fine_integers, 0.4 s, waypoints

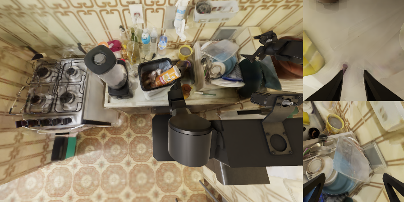R 477 -275 337, 71 36 -61, 70 -44 56, 97. L 455 109 -117, 17 12 -98, -72 -66 -21, 35. Camera 43 313 822, 24 -1 -97, -2 -100 0
47679,-27500,33735,21882,15809,13162,9746,45525,10855,-11707,-27017,11988,-1563,3480

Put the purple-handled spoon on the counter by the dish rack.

47681,-27480,33726,21868,15825,13165,9864,46913,12004,-10984,-26407,11190,-2334,3600
